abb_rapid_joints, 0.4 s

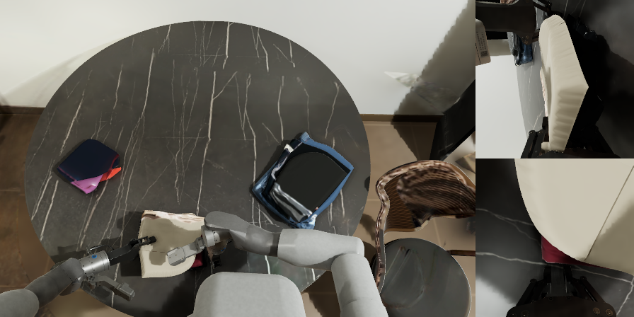R joints 60 -1 -97 -74 -1 51 60, 303 117 13, -4 10 -99, 91 41 1, 17. L joints -26 81 86 -85 47 -26 44, 321 307 66, 52 -76 -38, -29 26 -92, 33. Camera 19 34 1240, 47 2 -88, 8 -100 2
T_ROB_R: MoveAbsJ [60.3,-1.0,-96.6,-73.9,-1.2,51.4,60.1], vmax, fine, tool0;
T_ROB_R: g_MoveTo 17.0;
T_ROB_L: MoveAbsJ [-26.2,81.3,85.7,-84.8,46.8,-26.4,44.1], vmax, fine, tool0;
T_ROB_L: g_MoveTo 32.9;

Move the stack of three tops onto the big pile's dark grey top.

T_ROB_R: MoveAbsJ [60.1,-1.5,-96.6,-74.1,-1.1,52.1,60.0], vmax, fine, tool0;
T_ROB_R: g_MoveTo 16.6;
T_ROB_L: g_MoveTo 26.6;
